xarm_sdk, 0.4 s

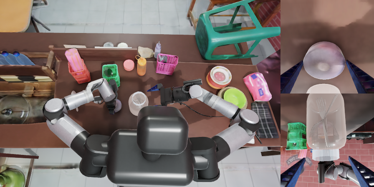R 323 -8 186, 0 87 -50, -100 0 0, 102. L 331 223 25, 0 0 -100, 100 0 0, 102. Camera -18 41 1144, 37 0 -93, 2 -100 1
right.set_servo_cartesian([323.2, -7.9, 185.9, 179.6, 60.3, -90.4])
right.set_gripper_position(841)
left.set_servo_cartesian([331.3, 223.4, 24.6, 179.8, 0.1, 90.3])
left.set_gripper_position(842)

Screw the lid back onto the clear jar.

right.set_servo_cartesian([323.2, -7.9, 185.9, 179.5, 60.2, -90.6])
right.set_gripper_position(850)
left.set_servo_cartesian([330.7, 223.7, 20.1, 179.9, 0.1, 90.3])
left.set_gripper_position(848)
